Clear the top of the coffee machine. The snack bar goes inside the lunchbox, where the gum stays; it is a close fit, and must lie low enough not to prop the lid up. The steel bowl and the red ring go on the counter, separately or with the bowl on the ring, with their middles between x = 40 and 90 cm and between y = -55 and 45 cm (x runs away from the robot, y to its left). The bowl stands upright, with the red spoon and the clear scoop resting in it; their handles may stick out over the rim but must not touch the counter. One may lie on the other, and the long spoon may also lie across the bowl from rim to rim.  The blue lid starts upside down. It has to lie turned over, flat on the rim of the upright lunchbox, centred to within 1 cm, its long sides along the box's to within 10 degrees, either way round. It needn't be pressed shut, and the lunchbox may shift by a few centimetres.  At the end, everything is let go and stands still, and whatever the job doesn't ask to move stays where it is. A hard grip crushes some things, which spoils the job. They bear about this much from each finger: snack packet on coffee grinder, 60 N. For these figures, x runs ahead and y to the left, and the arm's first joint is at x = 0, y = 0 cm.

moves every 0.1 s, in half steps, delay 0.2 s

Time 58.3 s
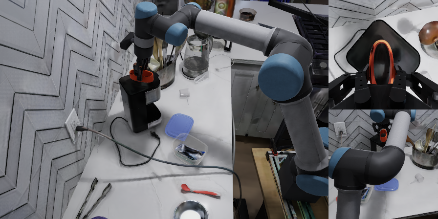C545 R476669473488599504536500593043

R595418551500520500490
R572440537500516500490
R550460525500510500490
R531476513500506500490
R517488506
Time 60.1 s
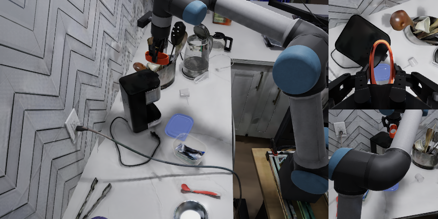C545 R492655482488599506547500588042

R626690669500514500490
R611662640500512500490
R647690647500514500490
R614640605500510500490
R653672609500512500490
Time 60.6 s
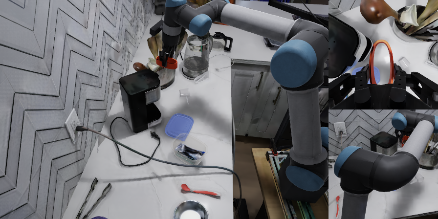C545 R505675500488599507552500586042

R692696607501514501490
R662662583501512501490
R692678572501514501490
R703678551500514500490
R663638533500512500490
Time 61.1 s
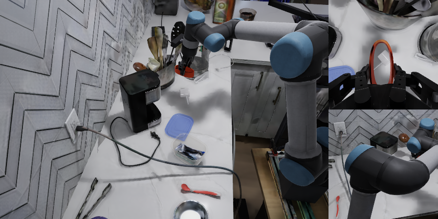C545 R528701517489599508557500582042

R666634519500512500490
R647616507501510501490
R622592500501508501490
R585564498
R551538497
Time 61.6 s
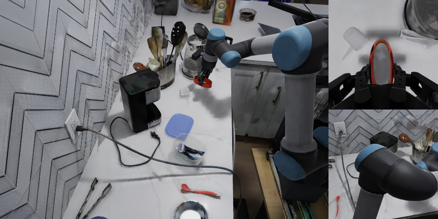C545 R554723522490599509563500578042

R526520498
R510508499
R504504499
R501500501
hold
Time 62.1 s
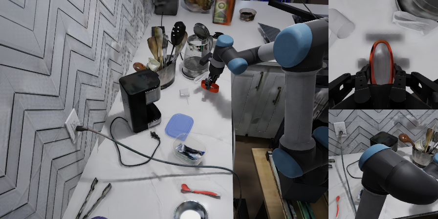C545 R562729522490599509564500577042

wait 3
R500512500
R500524500
R500532500
R499544499
R500550497
R500548497
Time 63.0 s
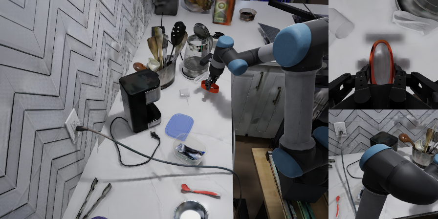C545 R562731522489599510564499577042

R500540497
R500530497
R500524497
R500518497
R500514497497500500520
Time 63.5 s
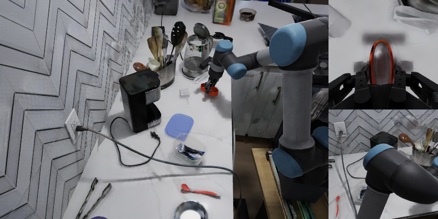C545 R562736522489599510564499577042

R500512497497500500520
R500510497497500500520
R500508497499500499520
R500506497499500499518
hold
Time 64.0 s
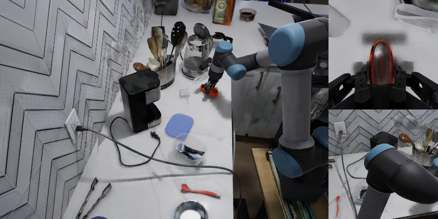C545 R562737522489599509564500577051

hold
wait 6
R501474501
R501450501
R501430501500500500491
R501418501500500500491
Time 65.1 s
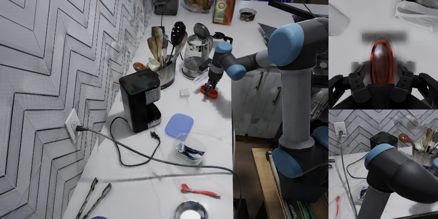C545 R562738522490599509564500577062

R501432501500500500491
R501452501
R501470501
R501484501
R501490501
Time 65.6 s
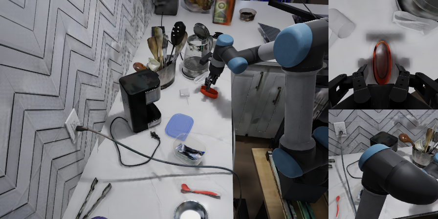C545 R562728522490599508564500577053

R501494501
R501496501
hold
hold
hold
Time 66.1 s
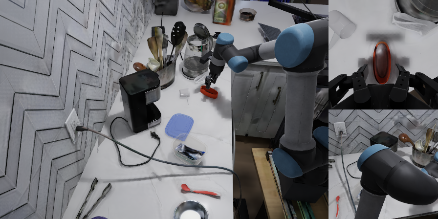C545 R562727522490599508564500577053

hold
R496500498500502500500
R487500495500508500500
R475500490500516500500
R460500485499528499500
R444502480499538499500
R430504474496548498500
R419504468496558498500
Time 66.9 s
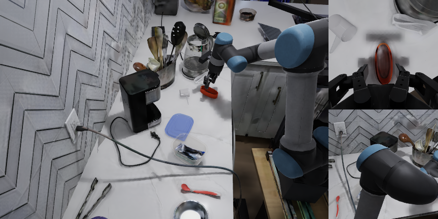C545 R560726521490599509568500573053

R411506462496564498500
R404506457499568499500
R403506453499570499500
R403506450501568499500
R408506449501566499500
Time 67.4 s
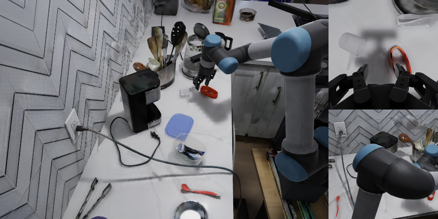C545 R548726517494599511587500550053

R415506451503562500500
R424506455503554500500
R437506460501544501500
R453506469500532500500
R470508479500522500500
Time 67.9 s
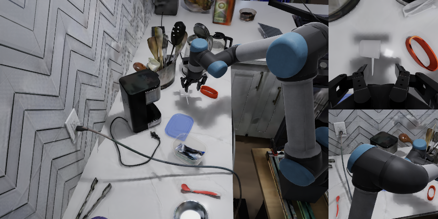C545 R535725510498599513598500519053

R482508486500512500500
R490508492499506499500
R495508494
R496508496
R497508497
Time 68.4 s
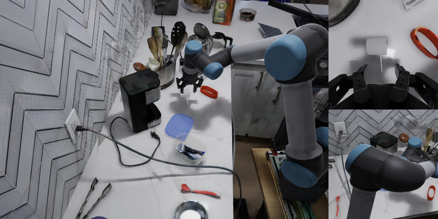C545 R531725507499599514600500507053

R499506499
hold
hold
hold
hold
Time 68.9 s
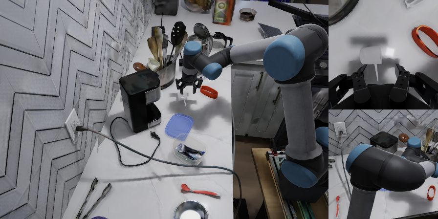C545 R530727507499599513600500507053

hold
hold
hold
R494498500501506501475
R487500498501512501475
